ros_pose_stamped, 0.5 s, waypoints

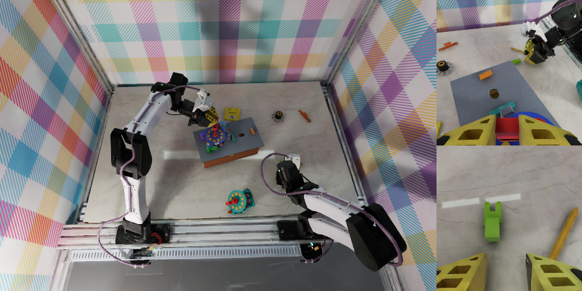R 237 -270 21, 69 -14 -71, -15 -99 4, 30. L 367 26 227, -18 -90 -41, -98 20 0, 16. Camera -162 21 959, 49 -1 -87, -2 -100 -1
right_pose: {position: {x: 0.2365, y: -0.2698, z: 0.0211}, orientation: {x: 0.922, y: -0.063, z: 0.379, w: 0.050}}
right_gripper: {position: 0.0305}
left_pose: {position: {x: 0.3674, y: 0.0261, z: 0.2268}, orientation: {x: 0.532, y: -0.648, z: 0.345, w: 0.422}}
left_gripper: {position: 0.0159}

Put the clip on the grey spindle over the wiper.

right_pose: {position: {x: 0.2602, y: -0.2610, z: 0.0137}, orientation: {x: 0.914, y: -0.052, z: 0.401, w: 0.021}}
right_gripper: {position: 0.0297}
left_gripper: {position: 0.0000}
